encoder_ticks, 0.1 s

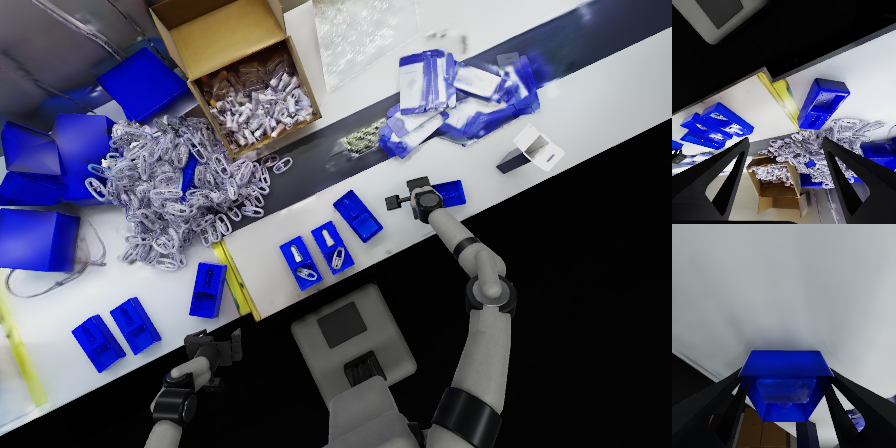R joints -54 46 -79 -55 1 18 -50, 431 -443 17, -5 -19 -98, 97 -25 0, 80. L joints -79 77 -97 -116 -97 -33 -6, 335 254 175, 34 -16 -93, 42 91 0, 89. Camera 380 -109 1079, 10 -5 -99, -44 -90 0
1433,2571,1151,1425,2056,2249,1477,80,1146,2929,944,732,946,1672,1976,89

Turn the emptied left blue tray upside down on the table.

1434,2574,1151,1424,2059,2250,1479,77,1146,2929,944,732,946,1672,1976,90
